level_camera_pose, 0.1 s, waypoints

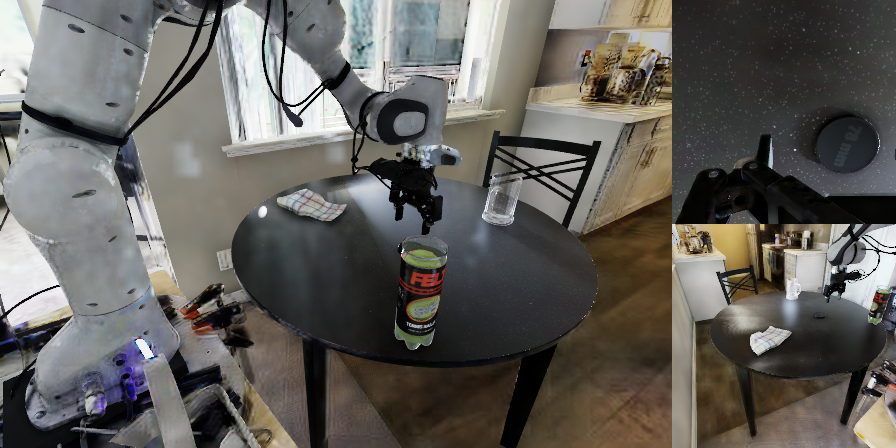R 186 390 721, 0 100 0, -56 0 83, 87. Camera 503, -1 47 88, 100 1 0
R547597430500600500444500583087

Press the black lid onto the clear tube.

R549605437500600500450500586088
